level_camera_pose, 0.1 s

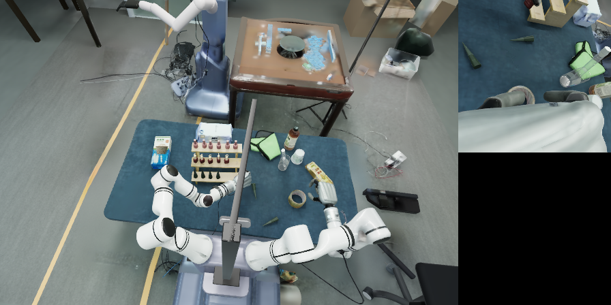R 424 1101 484, -51 75 42, 16 -40 90, 26, tips -3 100 121, -12 126 142, -19 82 91, -37 86 78, -52 84 64. L 82 1204 593, -17 78 60, 90 -12 42, 11, tips -29 96 110, -25 109 150, -7 83 92, 3 93 75, 22 92 73. Camera 1327, 2 84 54, 100 -2 0
R606775371449575542516460590026t500500500i500500500m500500500r500500500l500500500 L520801398483578560590488542011t500500500i500500500m500500500r500500500l500500500

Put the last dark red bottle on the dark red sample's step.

R606775371449575542516460590031 L519793410472558576591490541000
